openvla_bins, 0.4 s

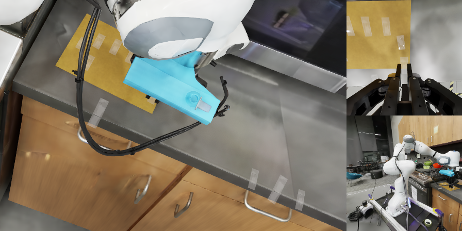R -29 -39 954, -31 40 86, 88 46 10, 13. Camera 1008, 30 -41 -86

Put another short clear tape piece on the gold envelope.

91 105 129 130 127 125 0
